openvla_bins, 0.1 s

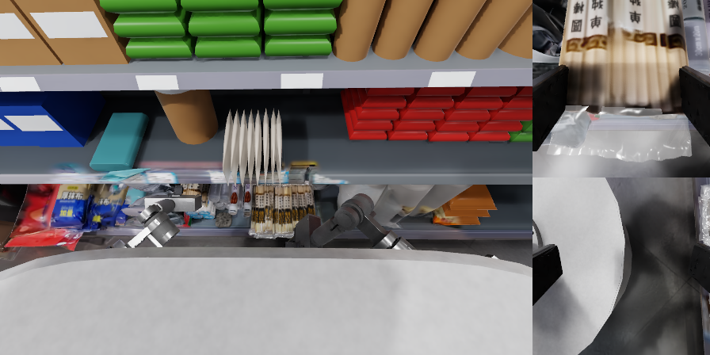R 73 275 852, -39 55 73, 8 -77 63, 94. L -306 78 991, 3 -6 100, 100 0 -3, 68. Base. Camera 1122, -3 -52 -86

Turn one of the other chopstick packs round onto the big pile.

123 126 124 136 125 124 254 128 128 128 128 128 128 129 128 128 128
